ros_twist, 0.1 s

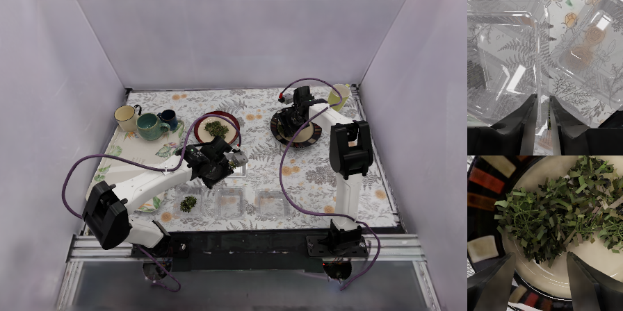R 476 -198 38, 41 23 -88, 48 -88 0, 50. L 207 116 117, 28 -24 -93, -86 -49 -13, 11. Camera -183 28 944, 51 2 -86, 0 -100 -2

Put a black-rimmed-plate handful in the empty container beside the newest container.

right_twist: {linear: {x: -0.004, y: 0.004, z: -0.056}, angular: {x: 0.00, y: 0.00, z: 0.00}}
right_gripper: {position: 0.051}
left_twist: {linear: {x: 0.046, y: -0.271, z: -0.010}, angular: {x: -0.01, y: -0.03, z: -0.77}}
left_gripper: {position: 0.004}
